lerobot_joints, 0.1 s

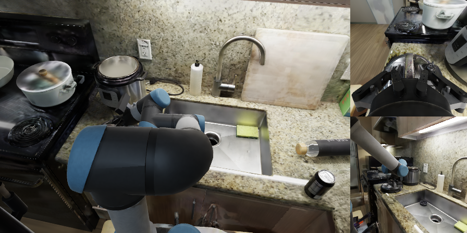R joints -172 -86 125 -134 -42 -83, 400 377 100, -5 74 -67, 100 6 -1, 53. Camera -195 -13 849, 68 14 -72, 20 -98 -1
{"j1.pos": -171.9, "j2.pos": -86.0, "j3.pos": 124.9, "j4.pos": -133.8, "j5.pos": -42.1, "j6.pos": -82.7, "grip.pos": 62}

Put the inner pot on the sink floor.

{"j1.pos": -172.1, "j2.pos": -86.4, "j3.pos": 124.7, "j4.pos": -133.3, "j5.pos": -42.0, "j6.pos": -83.0, "grip.pos": 62}
